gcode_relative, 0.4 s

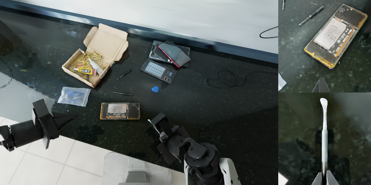R 270 -101 29, 32 27 -91, 63 -77 -1, 5. L 318 194 109, 45 -65 -61, -81 -58 1, 0. Camera 240 -15 524, 38 0 -93, 2 -100 0

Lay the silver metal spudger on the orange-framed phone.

T1 G91 G1 X3.8 Y2.5 Z10.8 A-0.1 B-0.1 C0.1 S0.0
